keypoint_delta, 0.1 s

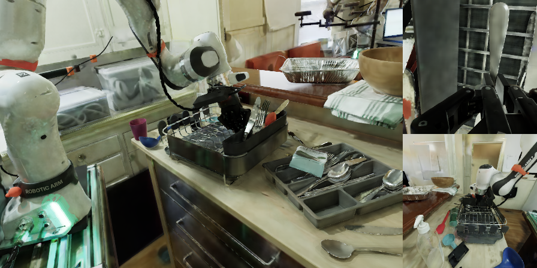R 94 388 779, 26 94 -21, -71 34 62, 9. Camera 484, -4 43 90, 99 10 0

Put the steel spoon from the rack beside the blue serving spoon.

R479445509493501502505496491
